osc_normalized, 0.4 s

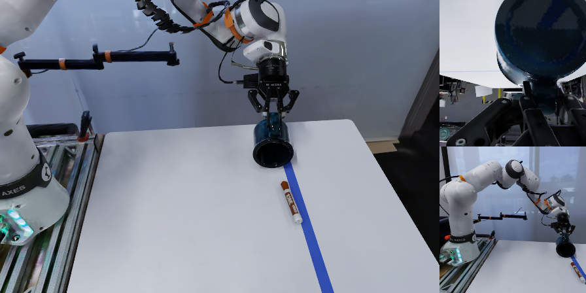R 561 170 112, -11 -87 -49, 99 -13 1, 25. Camera 357 -480 650, 7 73 -68, 100 -10 0

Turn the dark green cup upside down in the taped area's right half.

[-0.180, -0.330, 0.102, 0.370, -0.050, 0.035, 1.00]
